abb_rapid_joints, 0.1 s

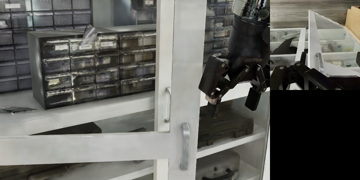R joints 4 -34 5 -145 5 123 3, 418 76 329, 19 5 -98, -6 100 4, 88. Camera -3 461 545, 86 -41 -31, -43 -90 0
MoveAbsJ [4.0,-34.1,4.9,-144.8,5.1,123.2,2.6], vmax, fine, tool0;
g_MoveTo 88.2;

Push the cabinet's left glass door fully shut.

MoveAbsJ [4.0,-34.4,5.1,-145.0,5.0,124.9,2.8], vmax, fine, tool0;
g_MoveTo 47.8;
